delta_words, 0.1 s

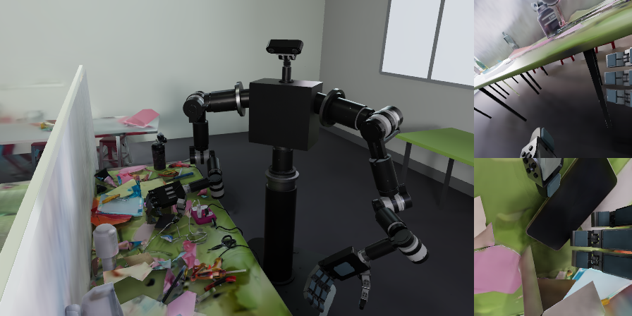R -331 852 1487, -2 94 35, 98 10 -20, 42, tips -106 -56 137, -129 -134 123, -81 -126 131, -58 -144 124. L 374 892 990, -11 33 -94, -98 9 15, 114, tips -111 41 144, -161 175 130, -135 196 130, -109 215 121. Base. Camera 878, 0 34 94, 100 0 0

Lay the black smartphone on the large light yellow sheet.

R left 16 down 1 near 1 tipaway 0 close 2t500500500i500500500m499499500r500499500 L right 0 tipaway 0t500500500i501499500r501499500 B500500499
